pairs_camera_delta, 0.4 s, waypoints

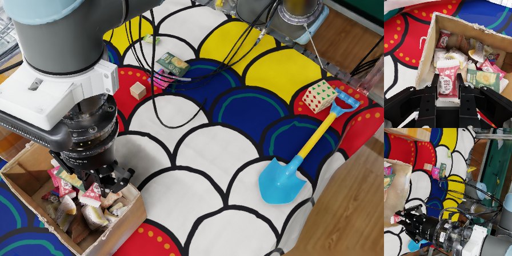R -163 100 560, -12 61 79, -93 -35 13, 29. Camera 744, 4 -49 -87

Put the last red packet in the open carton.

position x=-16 y=+18 z=+11 rotation rx=-0.5 ry=-0.3 rz=+0.2 grip=+26
